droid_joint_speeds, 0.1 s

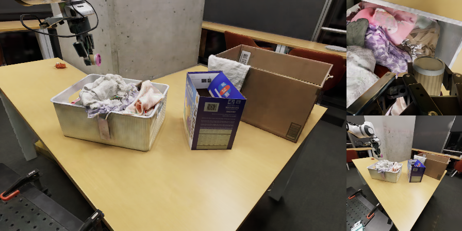R joints 30 47 -9 -61 -1 110 80, 722 299 259, 11 -9 -99, 83 56 4, 41. Camera 166 -428 543, 74 43 -52, 53 -85 6

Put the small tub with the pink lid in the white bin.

[0.01, -0.03, -0.02, -0.04, 0.01, 0.00, 0.00, 0.98]
